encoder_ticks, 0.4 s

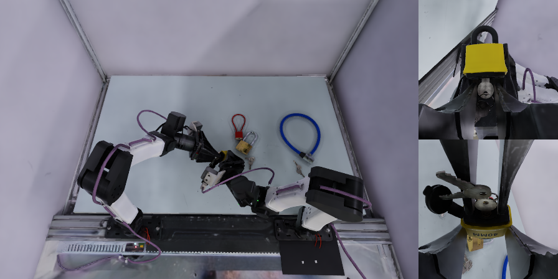R joints 72 88 22 52 42 -51, 235 -28 121, 87 47 -16, 36 -37 86, 43. L joints -27 94 48 -2 56 -68, 229 10 140, -4 -92 -40, 33 -39 86, 19. Camera -186 26 966, 51 1 -86, 1 -100 0
2869,3050,2302,2639,2530,1472,43,1744,3114,2595,2029,2687,1271,19

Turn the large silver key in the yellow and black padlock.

2867,3045,2301,2636,2526,1473,0,1741,3122,2596,2044,2684,1265,0
